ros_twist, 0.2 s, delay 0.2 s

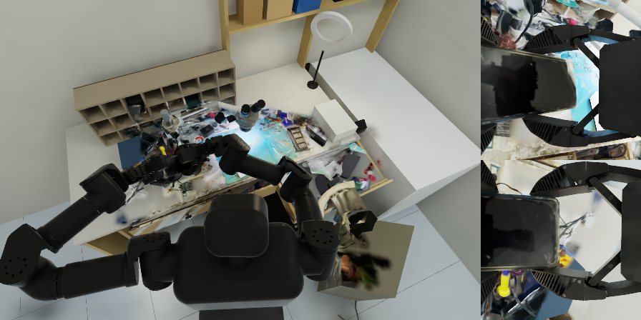R 429 240 196, 5 72 -69, 83 36 43, 80. L 406 280 207, 55 -40 -74, -83 -36 -42, 80. Camera -126 -7 1145, 51 -1 -86, -4 -100 -1

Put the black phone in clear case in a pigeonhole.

right_twist: {linear: {x: 0.002, y: 0.000, z: 0.000}, angular: {x: 0.00, y: 0.00, z: 0.00}}
right_gripper: {position: 0.067}
left_twist: {linear: {x: 0.002, y: 0.000, z: -0.002}, angular: {x: 0.00, y: 0.00, z: 0.00}}
left_gripper: {position: 0.064}
